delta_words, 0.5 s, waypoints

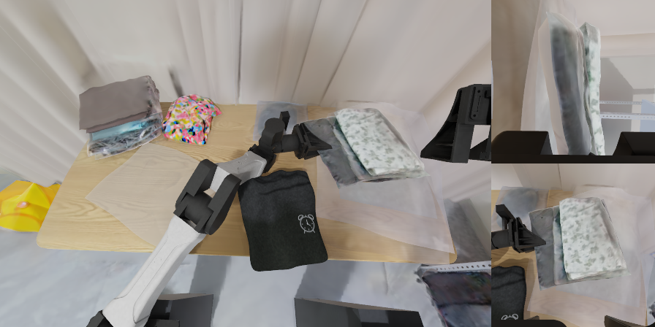R 345 269 190, 2 76 65, 100 0 -4, 73. L 257 499 373, 99 0 16, 1 -100 -3, 18. Camera 571, 0 84 54, 100 0 0

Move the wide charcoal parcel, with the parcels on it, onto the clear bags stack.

L left 2 down 24 near 3 tipnear 3 cw 1 tipleft 2 close 18
